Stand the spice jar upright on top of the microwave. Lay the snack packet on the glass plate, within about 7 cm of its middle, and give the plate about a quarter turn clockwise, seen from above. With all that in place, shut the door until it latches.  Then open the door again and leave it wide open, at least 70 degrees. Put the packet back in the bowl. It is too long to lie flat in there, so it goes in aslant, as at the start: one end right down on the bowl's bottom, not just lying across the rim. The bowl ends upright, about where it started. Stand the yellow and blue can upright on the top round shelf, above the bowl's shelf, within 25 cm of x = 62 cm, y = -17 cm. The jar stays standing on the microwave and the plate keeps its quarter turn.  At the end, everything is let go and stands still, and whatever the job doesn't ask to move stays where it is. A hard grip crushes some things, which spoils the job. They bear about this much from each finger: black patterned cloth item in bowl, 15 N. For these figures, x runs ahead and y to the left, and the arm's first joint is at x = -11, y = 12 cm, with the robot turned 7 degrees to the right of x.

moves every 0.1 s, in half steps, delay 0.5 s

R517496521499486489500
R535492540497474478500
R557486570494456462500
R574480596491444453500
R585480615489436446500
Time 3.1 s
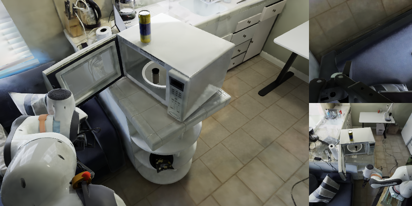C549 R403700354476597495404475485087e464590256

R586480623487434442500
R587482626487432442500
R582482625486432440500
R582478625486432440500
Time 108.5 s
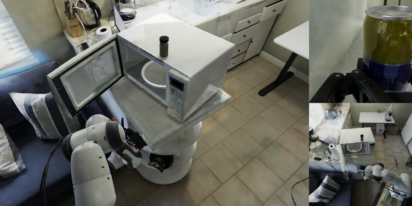C549 R497780430567519572573500432058e445657340

R498488519502498497513
R500482516
R503482510
R503486502
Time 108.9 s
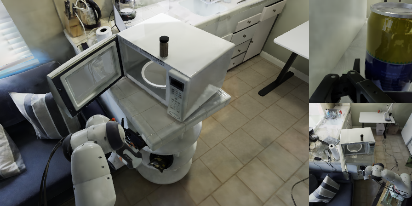C549 R497781430567519572574499432070e445657340

R501490498
R498494496
R497496495
R497496495
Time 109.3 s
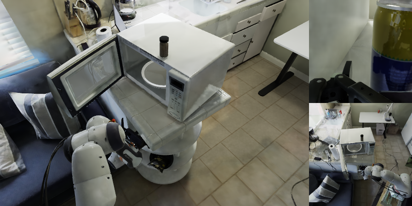C549 R496782432566518573574500433087e445659340

R499496494
R502496494
R502496494
R501496496
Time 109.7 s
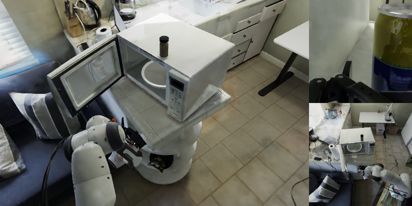C549 R497781433566517573574500433087e445659340

R500496497
hold
hold
hold
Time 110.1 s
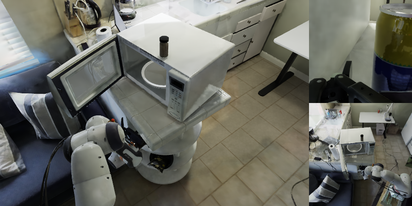C549 R496781433566517573574499433087e445659340

R482498481
R462496460
R443490437
R429484422
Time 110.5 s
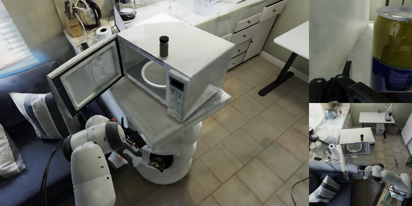C549 R497780432566517573574499433087e445658340

R427478412504504501500
R429476406506506502500
R438474411506506502500
R444474416506508502500
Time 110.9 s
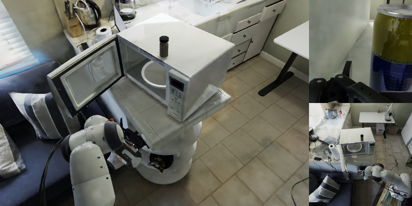C549 R494780430565518573575498434087e443657339

R468476440507508501500
R490480464507508501500
R506486482507508501500
R515490491504508501500
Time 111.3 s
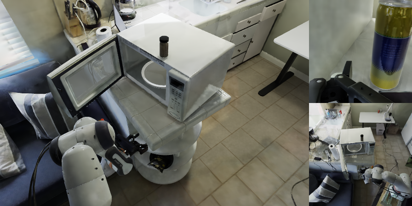C549 R482780419564519575576497435087e437652336

R515492494504508501500
R514494495506508502500
R511494496504506501500
R507498498504504501500
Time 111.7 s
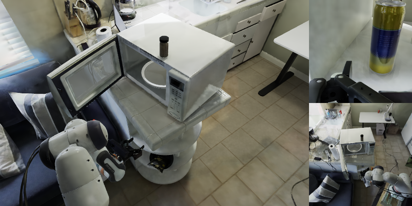C549 R475777411564519575576497436087e432648333

hold
hold
R498504499
R497504500
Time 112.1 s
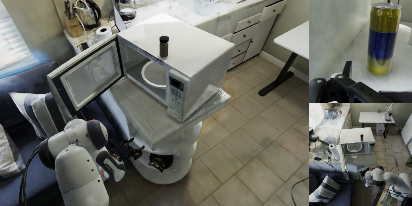C549 R476776410565518574575498434087e432648333

hold
hold
hold
hold
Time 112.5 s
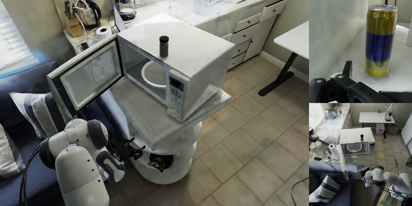C549 R477776410566517573574499433087e432648333

hold
hold
hold
hold
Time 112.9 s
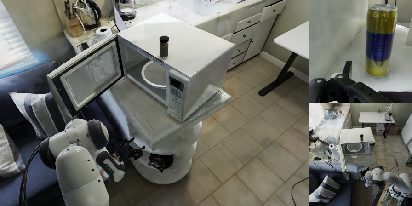C549 R476776410566517573574499433087e433648333

hold
hold
hold
hold
